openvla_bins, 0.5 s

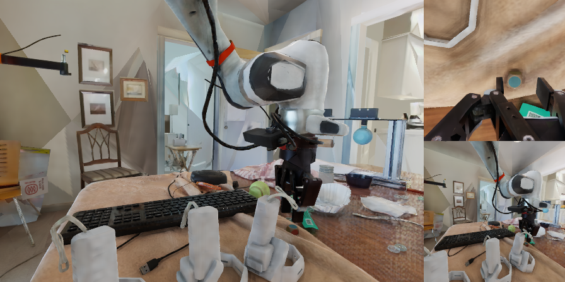R 170 153 481, -5 100 8, -19 -9 98, 44. Camera 246, 2 -100 -9

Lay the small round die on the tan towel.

127 146 130 128 128 128 128
